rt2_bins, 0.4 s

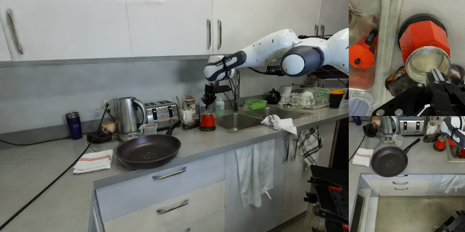R 756 -350 329, 24 -11 -97, 41 91 0, 0. Camera 355 708 573, 52 -82 -25, -85 -52 -7

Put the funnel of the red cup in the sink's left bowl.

0 129 124 104 127 125 126 254
